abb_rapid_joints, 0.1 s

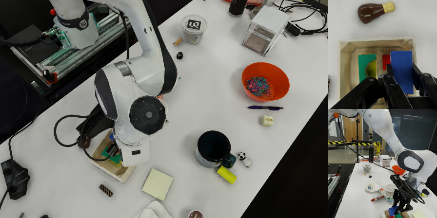R joints -3 32 -17 -105 -3 117 -28, 503 -220 87, -39 -8 -92, -20 98 0, 30. Camera 783 -306 764, -32 34 -88, 73 68 -1
MoveAbsJ [-3.4,32.2,-17.1,-105.5,-2.8,116.6,-28.2], vmax, fine, tool0;
g_MoveTo 29.7;

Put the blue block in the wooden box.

MoveAbsJ [-4.6,35.7,-16.3,-103.6,-1.6,119.3,-29.9], vmax, fine, tool0;
g_MoveTo 0.0;
